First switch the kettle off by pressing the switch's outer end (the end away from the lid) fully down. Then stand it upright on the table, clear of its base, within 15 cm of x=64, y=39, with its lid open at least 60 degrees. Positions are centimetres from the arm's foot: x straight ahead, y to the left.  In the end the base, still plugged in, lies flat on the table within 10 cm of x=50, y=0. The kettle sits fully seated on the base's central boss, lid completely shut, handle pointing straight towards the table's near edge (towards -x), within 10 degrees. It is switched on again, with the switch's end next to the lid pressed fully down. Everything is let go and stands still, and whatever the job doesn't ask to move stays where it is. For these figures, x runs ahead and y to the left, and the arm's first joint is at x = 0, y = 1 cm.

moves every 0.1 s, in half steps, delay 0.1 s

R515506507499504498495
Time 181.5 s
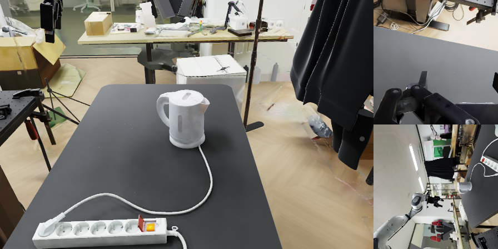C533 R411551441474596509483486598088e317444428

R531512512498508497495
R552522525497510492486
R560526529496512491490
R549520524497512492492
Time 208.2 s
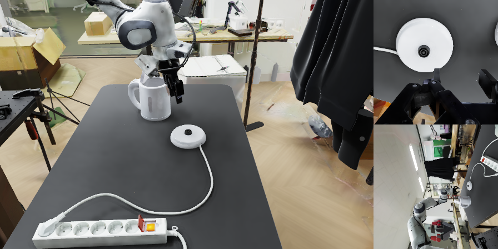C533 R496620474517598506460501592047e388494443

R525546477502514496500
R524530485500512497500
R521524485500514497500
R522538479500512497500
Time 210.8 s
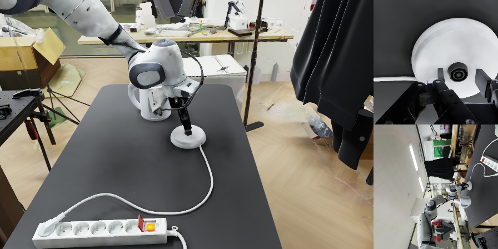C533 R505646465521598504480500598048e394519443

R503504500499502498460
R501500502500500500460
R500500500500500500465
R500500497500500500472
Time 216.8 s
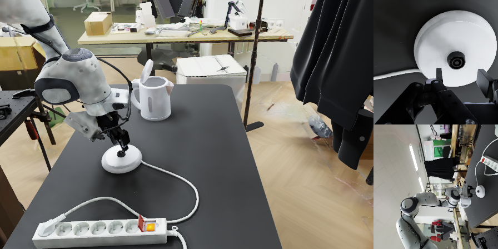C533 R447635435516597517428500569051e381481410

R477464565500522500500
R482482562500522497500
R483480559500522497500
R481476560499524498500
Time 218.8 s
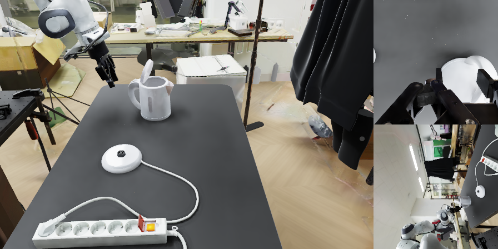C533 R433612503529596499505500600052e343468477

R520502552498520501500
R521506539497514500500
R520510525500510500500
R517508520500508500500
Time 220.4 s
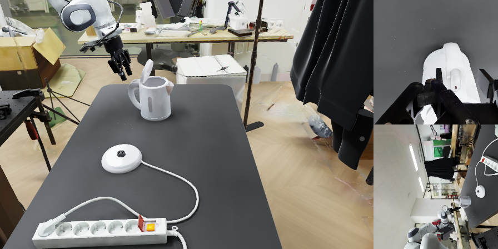C533 R441614518528596492524501597052e341481490

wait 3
R512516496500500497500
R525530494500500493500
R541548493497498490500
R544554493497498490500
R529532499500500493500
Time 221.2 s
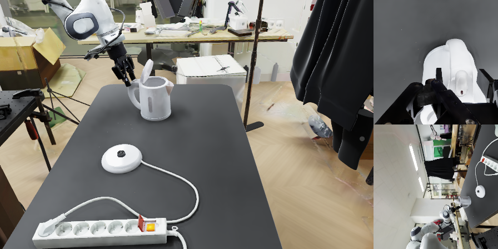C533 R447623516534594491523501597052e344486492

R522520499
R520518501500500497500
R522522497
R519520496
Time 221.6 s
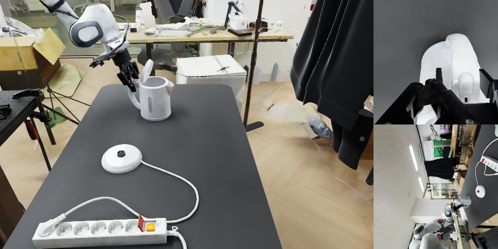C533 R452627515536593491523501597052e347492494

R506504505500500500460
R502498503500500500460
R500500500500500500460
R502500499500500500460
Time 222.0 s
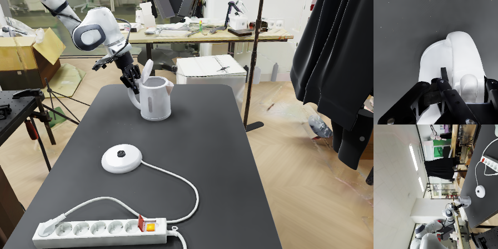C533 R452628515536593491523501597030e348494494

R502498499500500500470
R502498499500500500478
R502498499500500500478
R502498499500500500478
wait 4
R501480502
R501460502
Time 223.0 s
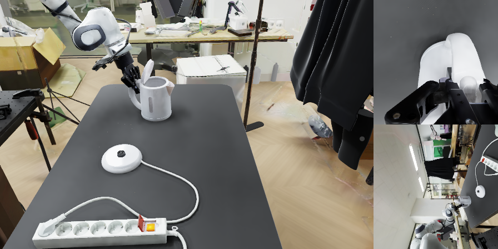C533 R453628515536593491524501597022e348492493

R495436489
R489428474500498500490
R483452448499494498490
R481478435499494498490
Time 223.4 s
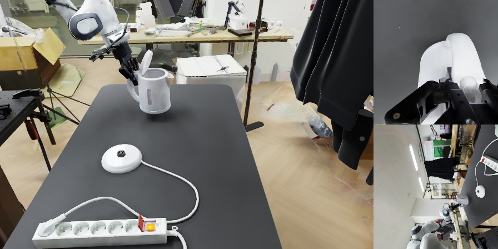C533 R452615510535593492522500598022e346483489

R479494429500494497490
R479496436502494499490
R480492438502492499490
R480496433502492499490
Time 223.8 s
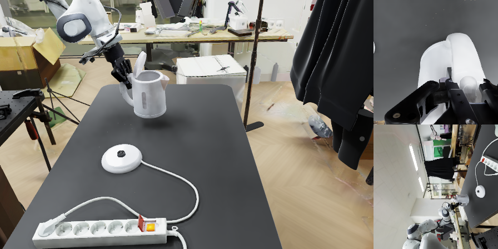C533 R447615495536593493518501598022e348476483

R487498458
R487498458502496499490
R486498453500494500490
R479498432502494499490
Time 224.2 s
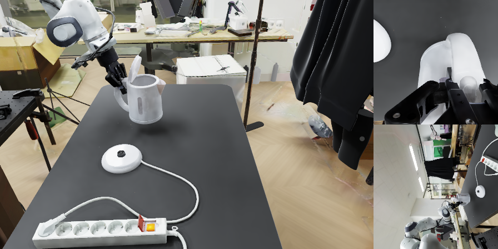C533 R444615484536593494514501599022e351471475

R488494452
R489494461502494499490
R483498456500494500490
R479498432500494497490
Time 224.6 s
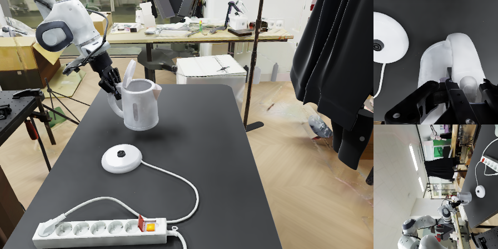C533 R441615473536593495511501599022e356468467

R488494452
R488496462502496499490
R484498457502494499490
R480496431502494499490
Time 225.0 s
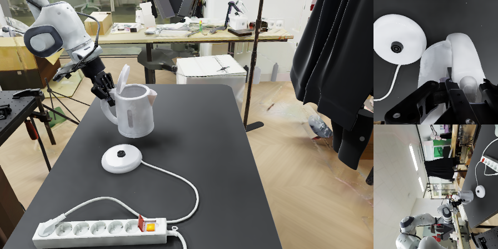C533 R437615462536593496508501600022e359465458

R489494449
R489496464502494499490
R485496462502492499490
R479498429502494499490
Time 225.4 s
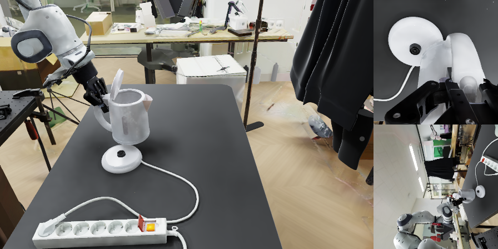C533 R434615451536593498504501600022e362463449

R489494449
R491494474503496498490
R489496478502494499490
R488496459
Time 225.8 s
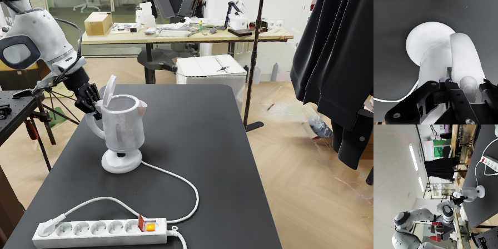C533 R431615441536593499501500600022e364462440

R492494464
R495496486502496499490
R497496492
R499500488
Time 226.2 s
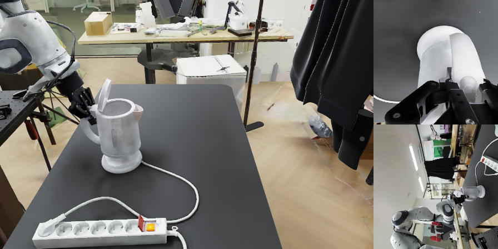C533 R430615434536593500499500600022e365462435

R498504494
R497508500
R499510496
R503508493
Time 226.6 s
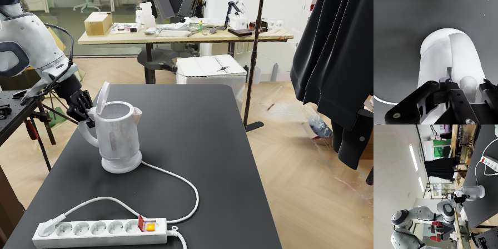C533 R429617433536593500499500600022e366463434

R503504498
R504500502
R503498505
R503498505
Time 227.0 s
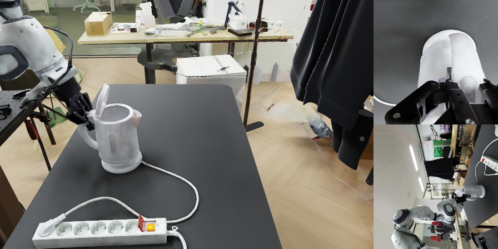C533 R429618432536593500499500600022e367464433

R502498503
hold
hold
hold
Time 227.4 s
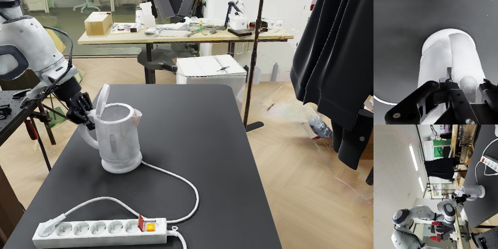C533 R429618432537593500499500600022e368464433

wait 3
R501506502
R501514502
R501512502
R503510500
R503508500
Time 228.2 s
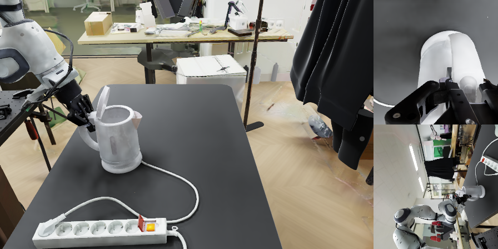C533 R429620432537593501499500600022e370466433

R503510500
R501512502
R503512500
R503508500
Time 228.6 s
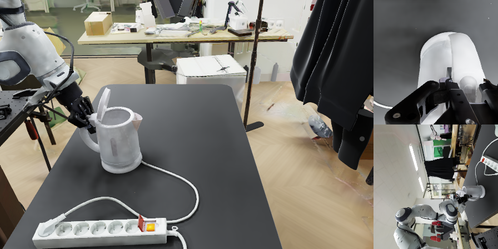C533 R429622433537593501499500600022e371467434

R503504500
hold
hold
hold
R500502500500500500526
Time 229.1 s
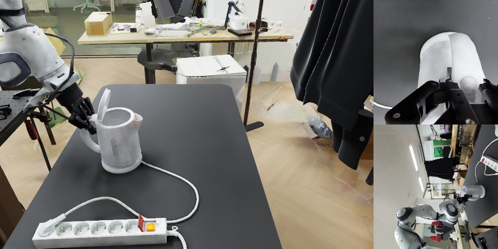C533 R429622433537593501499500600021e372468434

R499500498500498500526
R499498498500498500526
R497498500500500500517
R493480500500500503508
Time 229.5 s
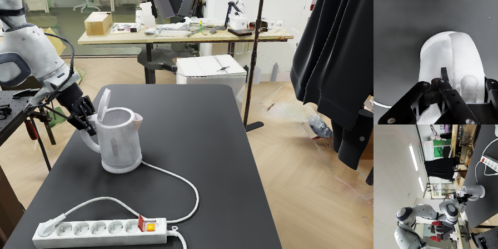C533 R430622432538593501499500600047e370466433

R486464500
R477432499499500506500
R470416499499500506500
R484412499498500511487
